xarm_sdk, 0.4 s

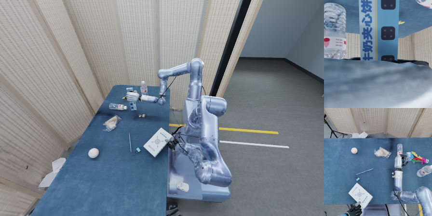R 523 -240 182, 33 -80 -50, 92 39 0, 50, tips -17 96 111, -35 138 128, -33 76 79, -49 76 68, -62 75 55. L 178 130 67, 89 -46 -6, -14 -15 -98, 21, tips 4 98 108, 24 119 137, 30 74 94, 41 75 75, 56 74 64. Camera 164 631 852, 7 -73 -68, -100 -9 0
right.set_servo_cartesian([522.8, -239.8, 181.7, -179.7, 60.2, 113.0])
right.set_gripper_position(414)
right.move_thumb(-17.4, 96.3, 111.0)
right.move_index(-34.9, 138.3, 127.9)
right.move_middle(-33.5, 76.1, 79.4)
right.move_ring(-48.8, 76.3, 68.4)
right.move_little(-62.3, 74.9, 55.4)
left.set_servo_cartesian([178.3, 129.8, 67.3, -93.4, -11.5, -116.8])
left.set_gripper_position(173)
left.move_thumb(4.3, 98.1, 108.2)
left.move_index(23.6, 119.3, 137.5)
left.move_middle(29.8, 73.8, 94.4)
left.move_ring(41.2, 75.2, 74.9)
left.move_little(56.4, 73.8, 64.2)

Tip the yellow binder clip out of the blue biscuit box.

right.set_servo_cartesian([522.8, -239.8, 181.9, -179.7, 60.3, 112.9])
right.set_gripper_position(297)
right.move_thumb(-17.5, 96.1, 111.3)
right.move_index(-34.9, 138.4, 127.9)
left.set_servo_cartesian([138.4, 143.2, 40.1, -95.1, 0.8, -121.7])
left.set_gripper_position(117)
left.move_thumb(4.4, 97.8, 108.8)
left.move_index(23.6, 119.8, 137.6)
